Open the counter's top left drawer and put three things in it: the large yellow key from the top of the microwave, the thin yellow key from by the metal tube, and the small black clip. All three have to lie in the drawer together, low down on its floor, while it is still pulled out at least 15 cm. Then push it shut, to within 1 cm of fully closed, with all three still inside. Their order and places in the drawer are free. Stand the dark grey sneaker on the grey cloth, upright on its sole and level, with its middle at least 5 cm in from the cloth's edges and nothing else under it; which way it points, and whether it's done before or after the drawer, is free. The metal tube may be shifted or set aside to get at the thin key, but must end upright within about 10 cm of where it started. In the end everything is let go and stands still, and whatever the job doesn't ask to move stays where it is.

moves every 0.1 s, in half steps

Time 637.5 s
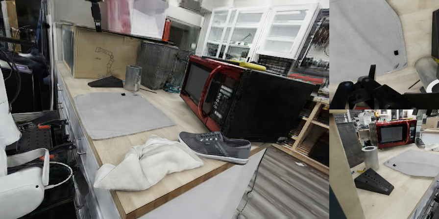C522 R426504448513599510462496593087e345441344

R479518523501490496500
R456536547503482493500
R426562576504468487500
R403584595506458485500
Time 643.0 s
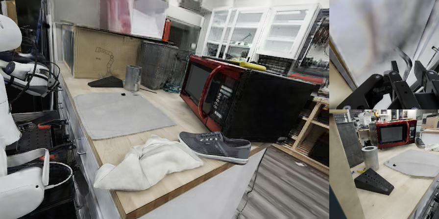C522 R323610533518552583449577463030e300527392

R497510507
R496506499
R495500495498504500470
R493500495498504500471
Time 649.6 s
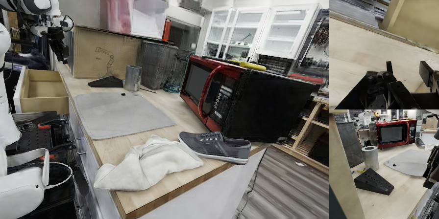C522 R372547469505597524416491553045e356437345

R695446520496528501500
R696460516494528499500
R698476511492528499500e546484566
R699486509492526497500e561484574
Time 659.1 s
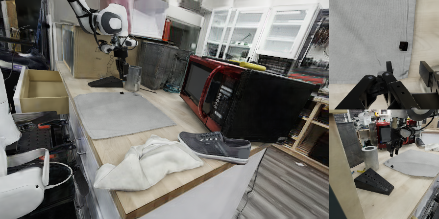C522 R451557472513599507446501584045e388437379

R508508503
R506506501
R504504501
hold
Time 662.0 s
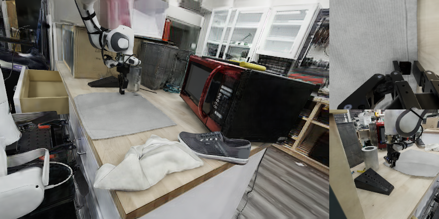C522 R450578475500600498451502587020e403445391

R496500501500500502475
R498500500500500502485
R498500500500500502485
R498500500500500502485
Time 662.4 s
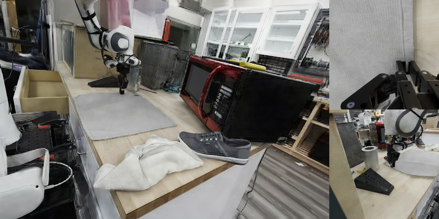C522 R450579475500600498451502587015e403445391

hold
hold
hold
hold
R498492498
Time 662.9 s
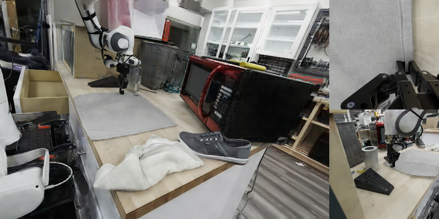C522 R450579475500600499451501587015e403445391

R498484498
R498474498
R497462496
R495452495
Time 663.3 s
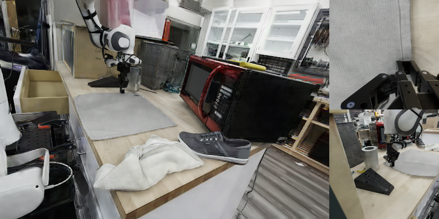C522 R451577476499600499451501587015e402445391

R491444493
R491454491
R490466489
R490480489
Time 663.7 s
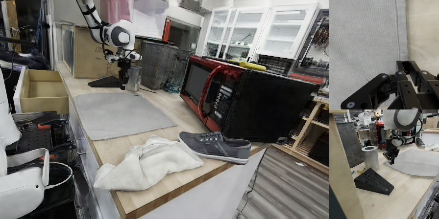C522 R451572476499600499451501587015e400444389

R490488489
R490490489
R490490489
R492490489
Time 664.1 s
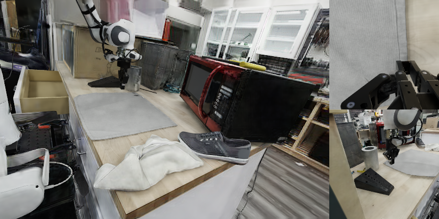C522 R450572476499600498451501587015e400443389

R495492491
R497494490
R499498492
R501500494
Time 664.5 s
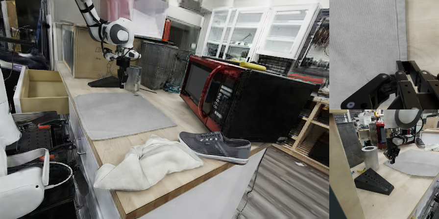C522 R449570475500600498451501587015e399443388

R502502498
hold
hold
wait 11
R481476497
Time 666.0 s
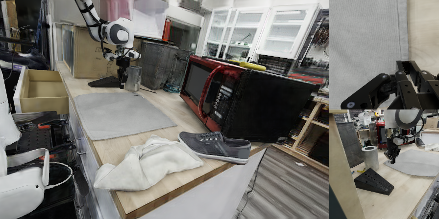C522 R449570475499600498451501587015e398442387

R462450491502496500490
R420428481504488497490
R382416467506482497490
R344434458504482497490
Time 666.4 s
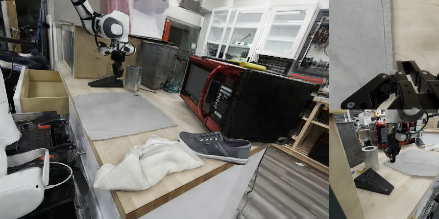C522 R439563477499600502446497584015e391439383

R321456454502484498490
R312486459499488496490
R315506465499490494490
R323522476501494492490
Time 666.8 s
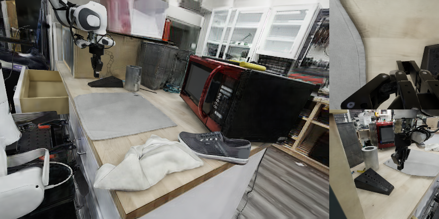C522 R410561474498600502438497579015e377435376

R328530485504498489490
R331538491504500489490
R333544494504502489490
R340552501504502489490
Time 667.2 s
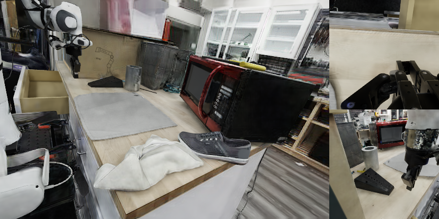C522 R382567473502600503436499577015e371435375

R345562507504500489490
R363574514503500492490
R374584521501500494490
R397590525
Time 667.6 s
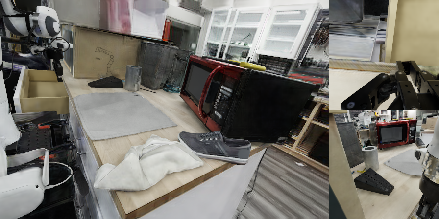C522 R362576473509600504435503576015e372437381

R410590534
R425594539
R439598541501502504490
R451606540
